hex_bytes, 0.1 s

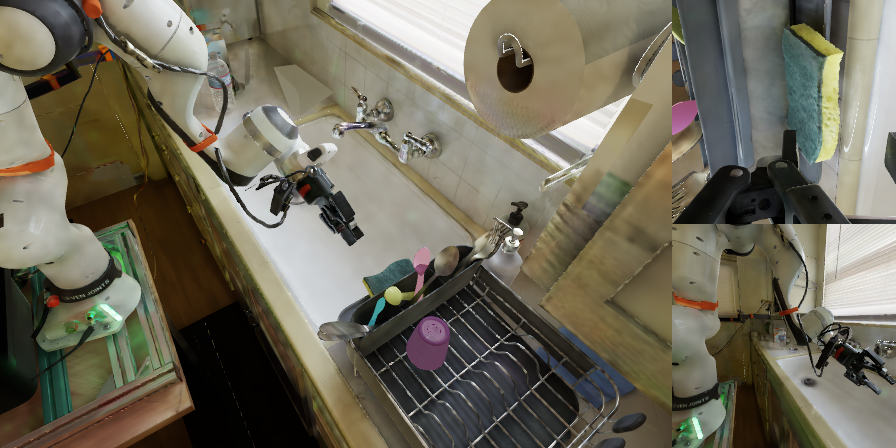R 41 645 519, 61 45 -65, -22 89 41, 55. Camera 934, 0 76 65, 100 0 0

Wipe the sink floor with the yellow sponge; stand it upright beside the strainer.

7ED81784486B7F97DA603
